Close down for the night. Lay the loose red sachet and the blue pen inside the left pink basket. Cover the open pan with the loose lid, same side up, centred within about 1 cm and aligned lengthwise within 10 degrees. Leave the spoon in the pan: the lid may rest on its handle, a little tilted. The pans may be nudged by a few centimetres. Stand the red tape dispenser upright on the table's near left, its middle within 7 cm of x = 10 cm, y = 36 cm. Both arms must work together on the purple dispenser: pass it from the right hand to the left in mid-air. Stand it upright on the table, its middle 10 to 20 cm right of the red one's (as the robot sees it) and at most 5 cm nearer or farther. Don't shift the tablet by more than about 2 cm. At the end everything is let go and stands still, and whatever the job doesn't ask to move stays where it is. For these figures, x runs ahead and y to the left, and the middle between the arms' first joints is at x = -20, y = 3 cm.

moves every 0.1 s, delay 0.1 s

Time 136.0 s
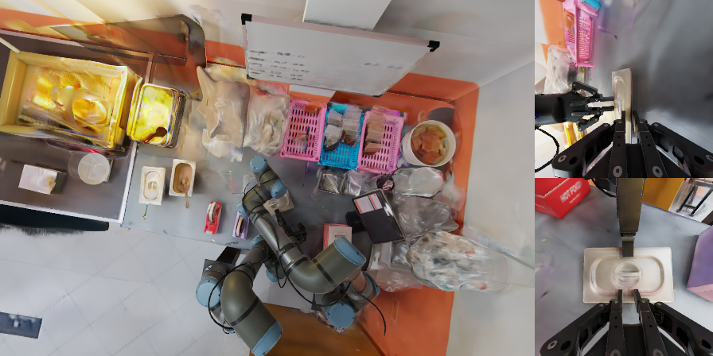C586 R506862250517587453406500465024 L513858232474566570523575438014

L501500500500500500488
L501500500500500500488
L501500500500500500488
hold
hold
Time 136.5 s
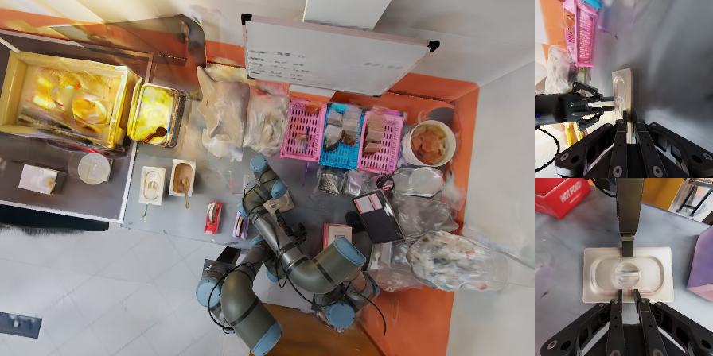C586 R506862250517587453406500465024 L513858232474566570523575438011

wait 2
R498485505 L498491504
R496470509 L496482509
R494457512500500500540 L495471511
R495454511500500500540 L497469509500500500490
R497447507500500500540 L501462499500500500492
R499441503500500500540 L504459491500500500495
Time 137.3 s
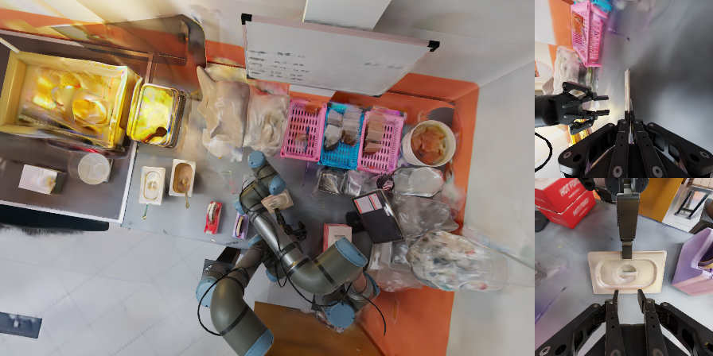C586 R504847254518586453406500465044 L512848235474567570523575437004

R500459501501500501538 L503470491501500499495
R500482501501500501526 L501487497501500499495
R500499500500500500514
hold
hold
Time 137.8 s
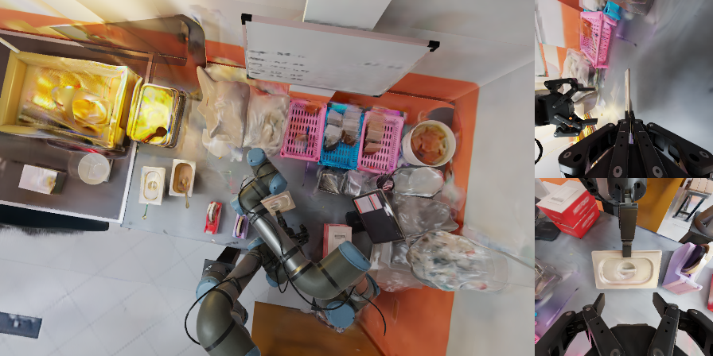C586 R504835254518586453406500465087 L513839233475567570524575438004

hold
hold
R518491503
R565470508501500501500
R622445508
R596456504
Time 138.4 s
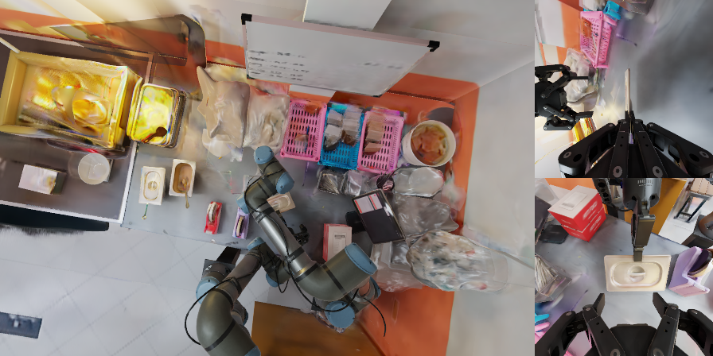C586 R518829256518587453406500465087 L513839233474567570524575438004

R604454493
R604457483
R609455479
R550479487
R512494496
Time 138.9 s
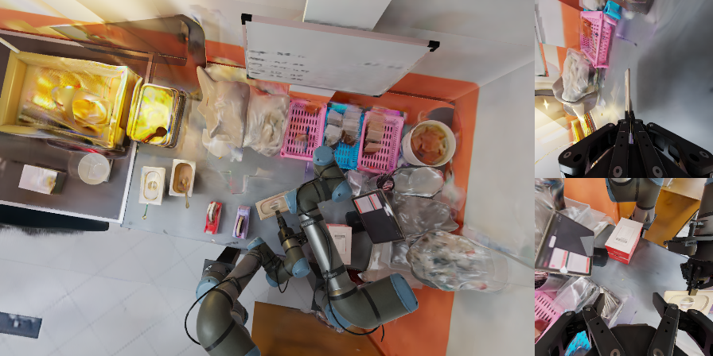C586 R564809251517587454406500465087 L513839233474566570524575438004

hold
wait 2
L500494500500498501495
L500487499501495501495
L501488500501496500495
L501494500
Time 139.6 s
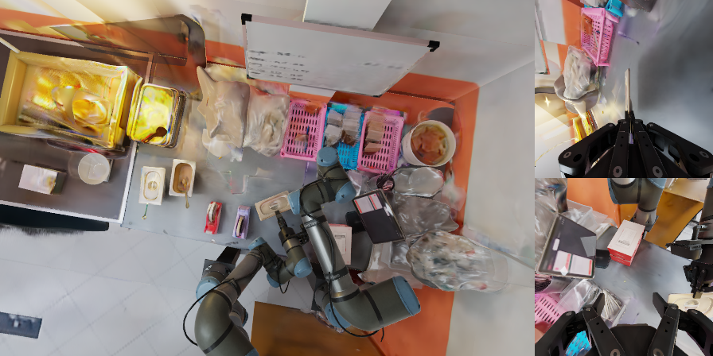C586 R566808250517587454406500465087 L512837233471566569525575439004

hold
hold
hold
L492493510501496501495
L471472535502488503495
L439444564505477505495
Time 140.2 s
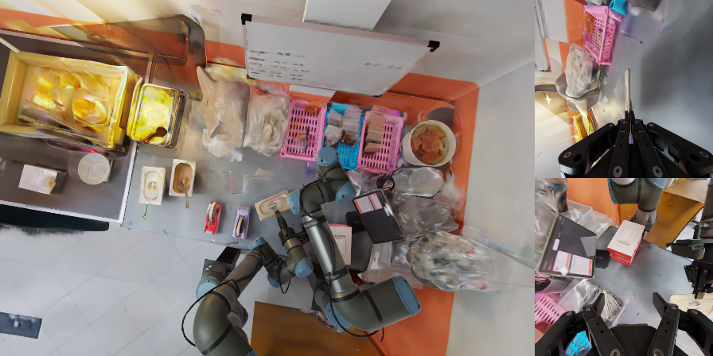C586 R566808250517587454406500465087 L511835235468565569527576440004

L409420578506469507495
L392412571506467508495
L428442541504479505495
L437451525503483504495
L456466514502489503495
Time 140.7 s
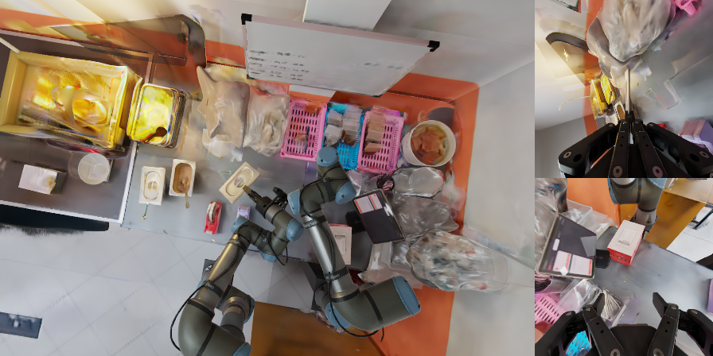C586 R566808250517587454406500465087 L475805262437556554539583460004

L463470512502491502495
L492493503
hold
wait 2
L488505506500496501495
L457519518501488504495
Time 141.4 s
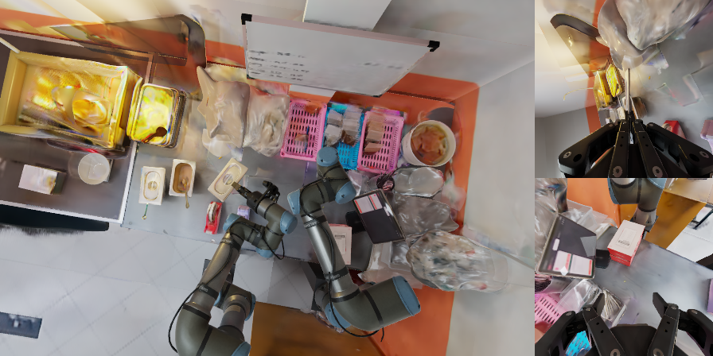C586 R566808250517587454406500465087 L465797265432554549541584465004

L414537528502477507495
L381551526502470509495
L368556513502468510495
L381551498501472509495
L418535491500481507495
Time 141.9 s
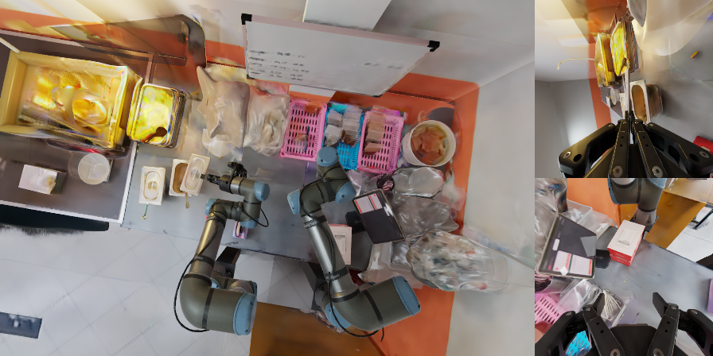C586 R566808250517587454406500465087 L422815275412544521541590483004

L462516493500491503495
L491504498
hold
hold
hold
